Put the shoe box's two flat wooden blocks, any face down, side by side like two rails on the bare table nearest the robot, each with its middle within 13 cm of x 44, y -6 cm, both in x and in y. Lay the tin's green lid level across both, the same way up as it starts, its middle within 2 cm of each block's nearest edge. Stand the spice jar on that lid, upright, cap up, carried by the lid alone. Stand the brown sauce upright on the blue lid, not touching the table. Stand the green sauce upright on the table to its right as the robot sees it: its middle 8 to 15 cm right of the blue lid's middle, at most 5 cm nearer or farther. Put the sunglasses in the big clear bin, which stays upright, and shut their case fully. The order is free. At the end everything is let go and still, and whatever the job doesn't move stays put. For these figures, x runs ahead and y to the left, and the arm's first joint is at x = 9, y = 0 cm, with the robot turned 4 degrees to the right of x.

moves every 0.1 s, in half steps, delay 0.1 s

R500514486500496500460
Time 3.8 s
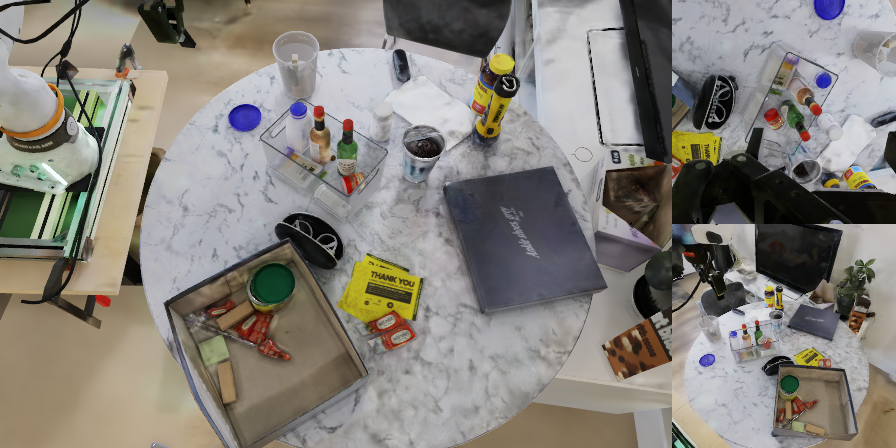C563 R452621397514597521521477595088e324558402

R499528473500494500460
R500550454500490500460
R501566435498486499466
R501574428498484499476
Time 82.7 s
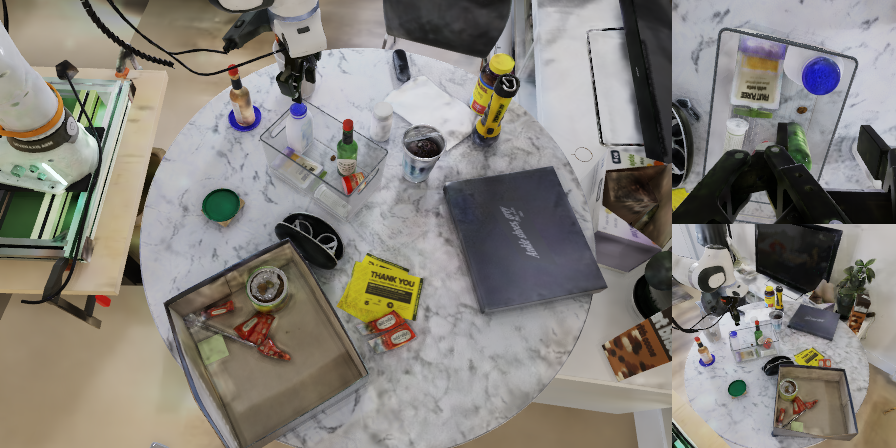C563 R488688423502600502545498589055e387559413

R574522454
R565522460
R557520464
R554518464
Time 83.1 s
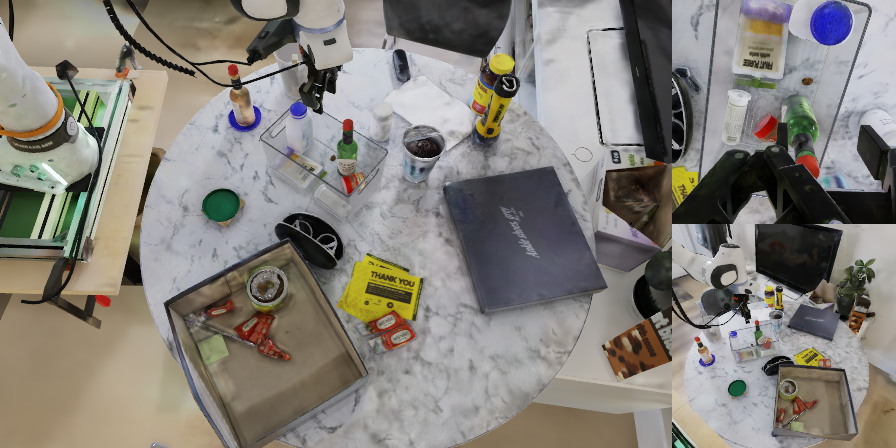C563 R498689417501600501545499589055e394563415

R550518467
R543518469
R534520475
R529520479
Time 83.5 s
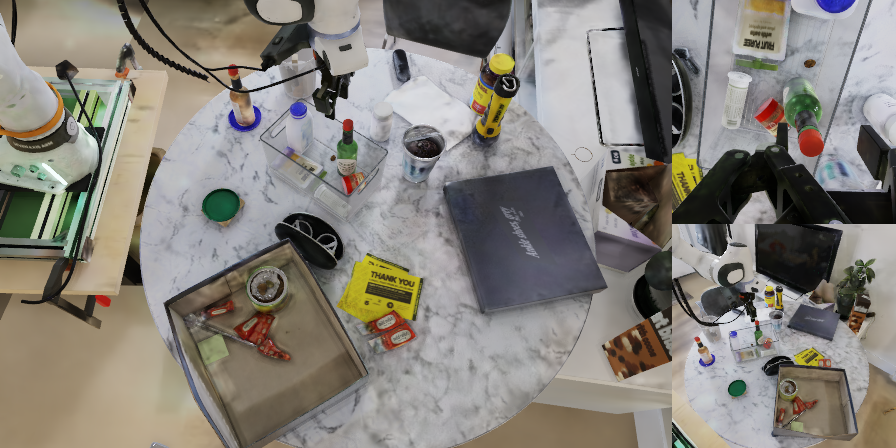C563 R503689414501600501545499589055e398565416

R526518479
R525518481
R524518480
R524518480
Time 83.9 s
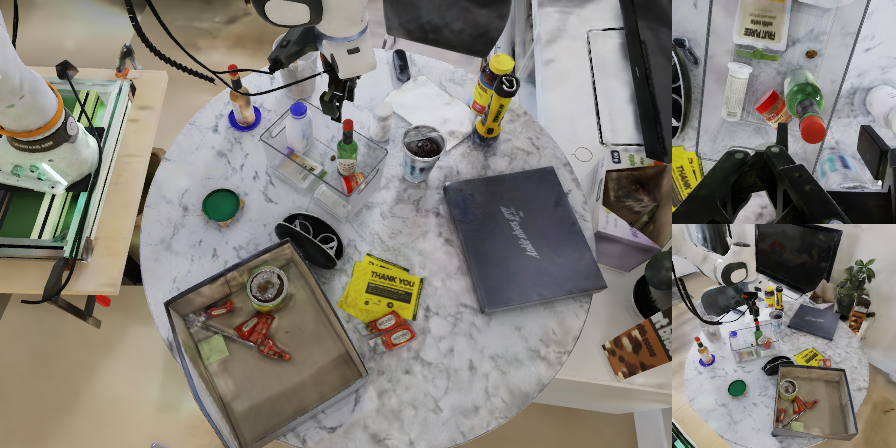C563 R506689413501600500545499589055e400567417

R519518484
R514518488
R510518490
R507518490
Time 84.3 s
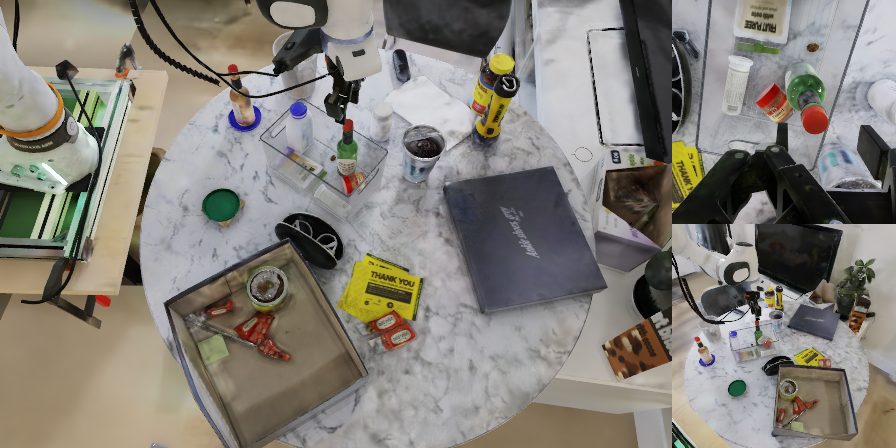C563 R508689411501600500545499589055e401568417

R506516492
R503512495
R503506500
hold
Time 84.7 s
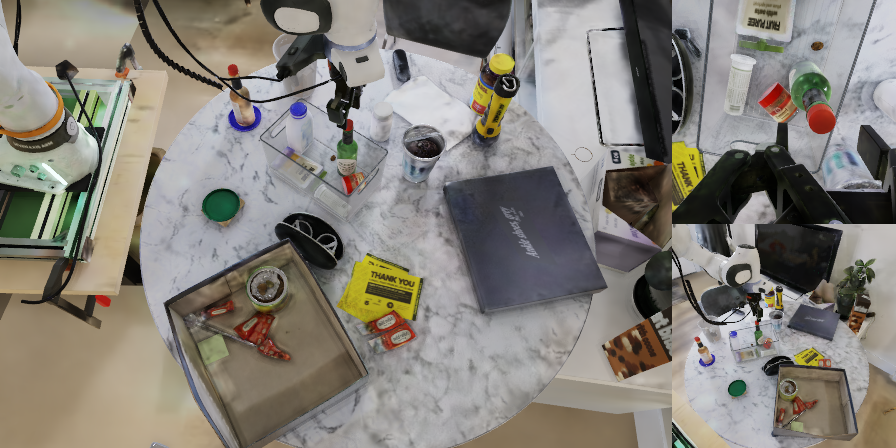C563 R508692410500600500545500589055e403569417

R499496502
R499496502
R497496500
R496496499
R496496499
R496496499
R496496499
R496496499
R496496499
R496498499
R496498499
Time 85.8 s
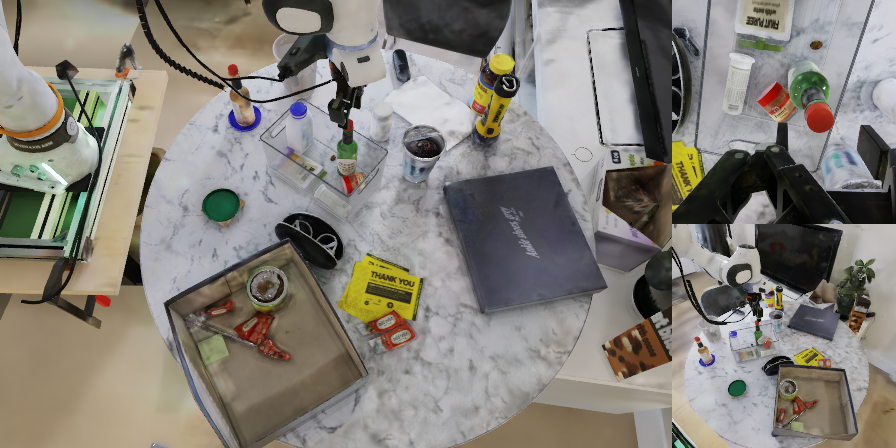C563 R509691410500600500545500589055e403570417

R496500499
R496500499
R496502499
hold
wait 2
